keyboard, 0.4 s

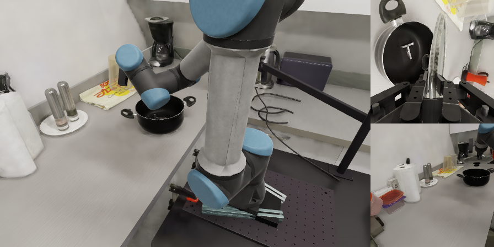R -139 404 843, 8 66 75, 7 -75 66, 10. Camera 675, 0 58 82, 100 0 0

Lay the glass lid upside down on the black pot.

> f22 s1 i5 l1 x10
